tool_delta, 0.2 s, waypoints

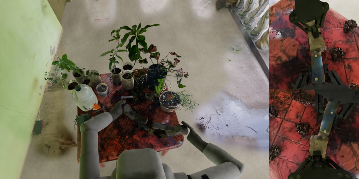R 139 1198 284, -62 78 12, 19 0 98, 0. L 66 1199 331, 61 71 -36, -51 1 -86, 28. Camera 1228, -1 87 49, 100 1 0

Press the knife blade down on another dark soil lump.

R493498505500499500500 L499500501499500501472
